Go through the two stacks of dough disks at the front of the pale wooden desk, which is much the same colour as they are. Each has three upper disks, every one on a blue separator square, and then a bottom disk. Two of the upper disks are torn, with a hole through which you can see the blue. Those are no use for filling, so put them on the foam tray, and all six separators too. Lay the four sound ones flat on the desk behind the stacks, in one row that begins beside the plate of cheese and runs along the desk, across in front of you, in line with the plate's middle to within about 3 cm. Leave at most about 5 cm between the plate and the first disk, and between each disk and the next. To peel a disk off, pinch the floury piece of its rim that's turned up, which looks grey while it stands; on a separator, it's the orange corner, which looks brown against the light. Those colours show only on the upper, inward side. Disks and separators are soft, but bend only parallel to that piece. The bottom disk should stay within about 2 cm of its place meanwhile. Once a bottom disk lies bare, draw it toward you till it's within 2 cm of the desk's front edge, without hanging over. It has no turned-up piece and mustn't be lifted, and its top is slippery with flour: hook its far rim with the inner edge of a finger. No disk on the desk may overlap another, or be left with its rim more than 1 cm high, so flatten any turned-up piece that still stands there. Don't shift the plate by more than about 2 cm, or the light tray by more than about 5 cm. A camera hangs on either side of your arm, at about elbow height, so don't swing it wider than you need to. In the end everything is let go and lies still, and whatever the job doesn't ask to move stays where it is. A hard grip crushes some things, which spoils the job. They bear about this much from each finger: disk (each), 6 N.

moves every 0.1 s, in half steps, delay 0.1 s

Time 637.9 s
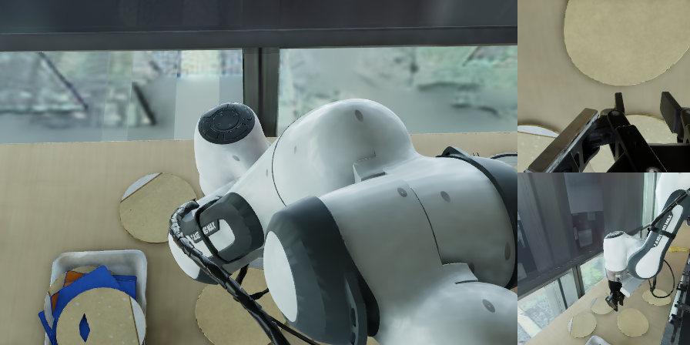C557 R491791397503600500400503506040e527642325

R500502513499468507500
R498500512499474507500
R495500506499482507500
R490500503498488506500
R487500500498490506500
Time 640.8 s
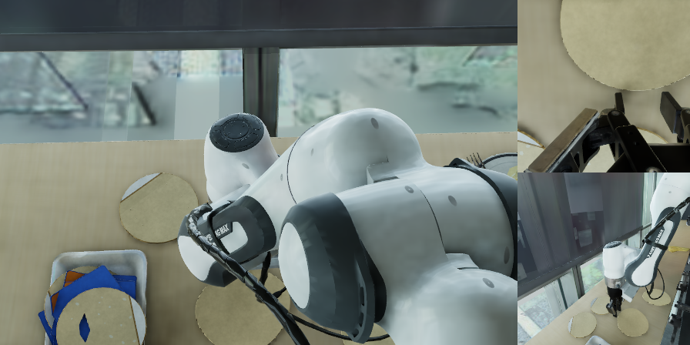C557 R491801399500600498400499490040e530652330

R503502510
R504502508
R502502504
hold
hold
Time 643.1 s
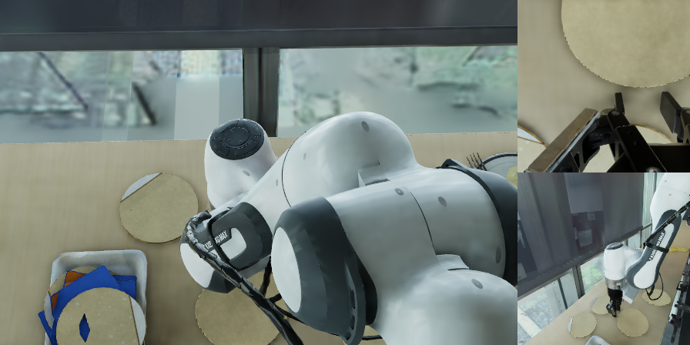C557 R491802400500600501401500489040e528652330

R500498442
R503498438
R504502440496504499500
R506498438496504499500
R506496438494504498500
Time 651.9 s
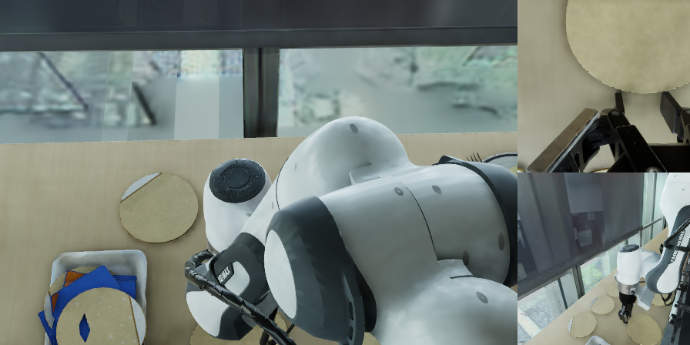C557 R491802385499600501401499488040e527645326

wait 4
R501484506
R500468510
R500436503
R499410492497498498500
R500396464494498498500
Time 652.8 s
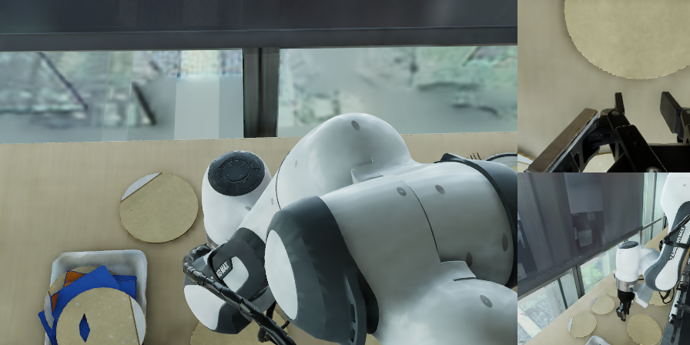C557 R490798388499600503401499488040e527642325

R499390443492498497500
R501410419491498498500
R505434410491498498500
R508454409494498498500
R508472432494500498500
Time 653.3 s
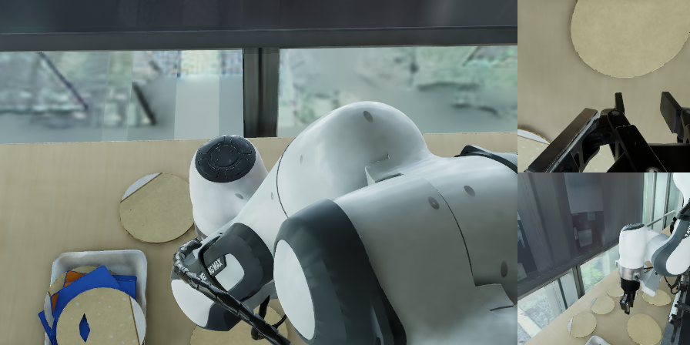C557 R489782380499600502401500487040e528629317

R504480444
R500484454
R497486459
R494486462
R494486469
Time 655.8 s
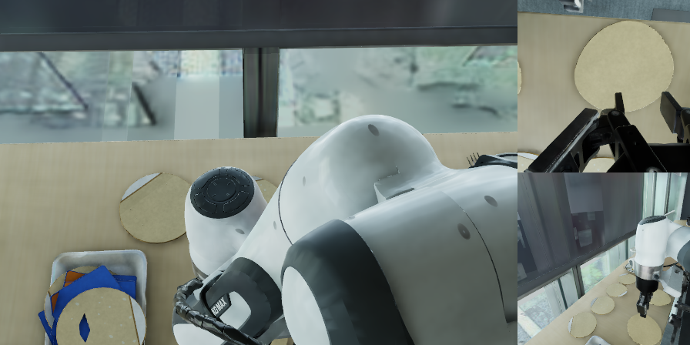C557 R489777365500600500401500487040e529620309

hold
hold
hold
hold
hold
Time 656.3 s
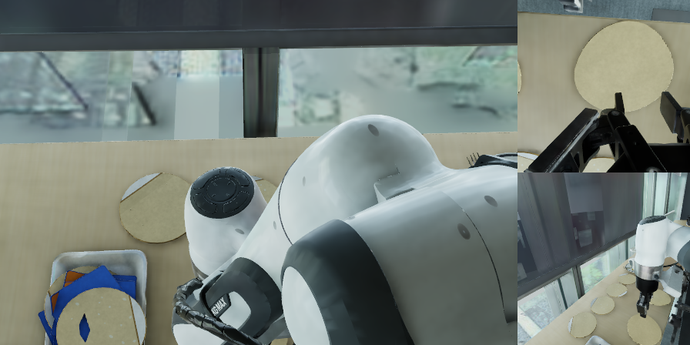C557 R489777365500600500401500487040e529620309

hold
hold
hold
hold
hold
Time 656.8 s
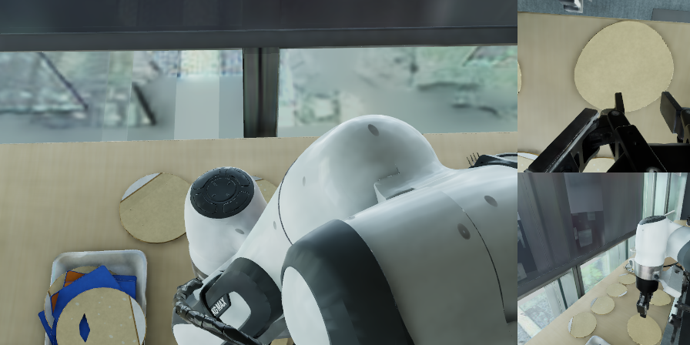C557 R489777365500600500401500487040e529620309

done
